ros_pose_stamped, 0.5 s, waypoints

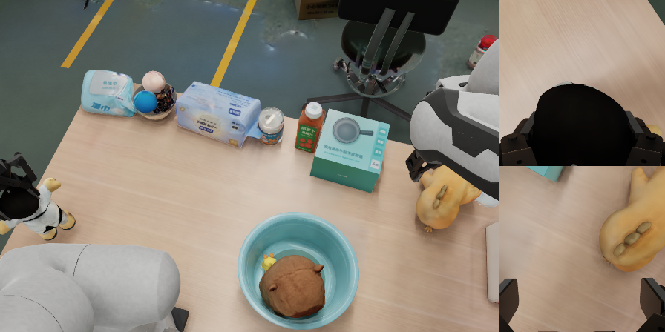R 389 -250 239, 0 0 -100, 43 -90 0, 85. L 139 520 190, -6 -27 -96, -83 54 -10, 53. Camera -109 -14 968, 49 13 -86, 26 -97 0
right_pose: {position: {x: 0.3893, y: -0.2497, z: 0.2392}, orientation: {x: -0.975, y: -0.221, z: -0.001, w: 0.000}}
right_gripper: {position: 0.0845}
left_pose: {position: {x: 0.1390, y: 0.5197, z: 0.1899}, orientation: {x: 0.467, y: -0.874, z: 0.105, w: 0.088}}
left_gripper: {position: 0.0532}

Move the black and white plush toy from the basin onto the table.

right_pose: {position: {x: 0.3892, y: -0.2496, z: 0.2393}, orientation: {x: -0.975, y: -0.221, z: -0.001, w: 0.000}}
right_gripper: {position: 0.0846}
left_pose: {position: {x: 0.1359, y: 0.5233, z: 0.1523}, orientation: {x: 0.462, y: -0.876, z: 0.095, w: 0.103}}
left_gripper: {position: 0.0135}
